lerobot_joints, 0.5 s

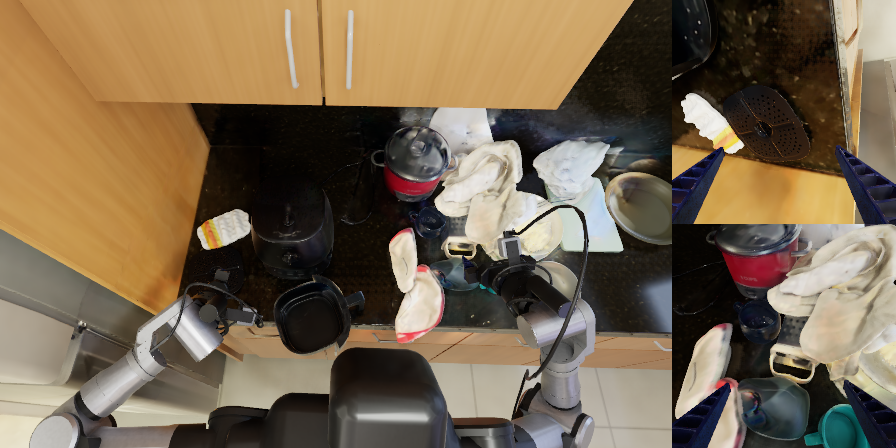R joints -19 -47 -27 -131 -59 91 -81, 442 -325 187, 78 19 -59, 24 -97 0, 103. L joints 9 87 20 -141 66 78 145, 335 358 104, 44 6 -90, -87 27 -41, 103. Camera 57 36 1122, 44 2 -90, 3 -100 -1
{"right_j1.pos": -18.8, "right_j2.pos": -47.4, "right_j3.pos": -27.3, "right_j4.pos": -130.7, "right_j5.pos": -58.8, "right_j6.pos": 91.1, "right_j7.pos": -80.8, "right_grip.pos": 100, "left_j1.pos": 9.2, "left_j2.pos": 87.4, "left_j3.pos": 20.3, "left_j4.pos": -141.3, "left_j5.pos": 66.0, "left_j6.pos": 78.3, "left_j7.pos": 144.9, "left_grip.pos": 100}

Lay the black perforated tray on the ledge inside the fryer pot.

{"right_j1.pos": -18.8, "right_j2.pos": -47.4, "right_j3.pos": -27.3, "right_j4.pos": -130.7, "right_j5.pos": -58.8, "right_j6.pos": 91.1, "right_j7.pos": -80.8, "right_grip.pos": 100, "left_j1.pos": 3.0, "left_j2.pos": 91.1, "left_j3.pos": 14.9, "left_j4.pos": -142.3, "left_j5.pos": 60.6, "left_j6.pos": 80.9, "left_j7.pos": 146.4, "left_grip.pos": 100}
